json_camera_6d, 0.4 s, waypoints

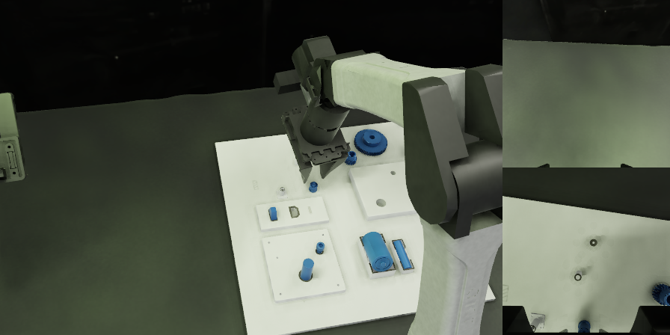R 109 14 852, -11 39 91, 95 -22 21, 32. L -331 10 625, -16 -8 98, 98 -15 15, 73. Camera 714, 2 -63 -78
{"right": {"position": [0.109, 0.014, 0.852], "rotation": [-0.286, -0.893, 0.346, 0.952, -0.225, 0.207], "gripper": 0.032}, "left": {"position": [-0.331, 0.010, 0.625], "rotation": [-0.138, -0.985, -0.107, 0.977, -0.153, 0.147], "gripper": 0.073}}

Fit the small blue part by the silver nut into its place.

{"right": {"position": [0.109, 0.027, 0.862], "rotation": [-0.291, -0.877, 0.383, 0.952, -0.227, 0.204], "gripper": 0.032}, "left": {"position": [-0.331, 0.011, 0.625], "rotation": [-0.138, -0.985, -0.107, 0.977, -0.153, 0.147], "gripper": 0.073}}
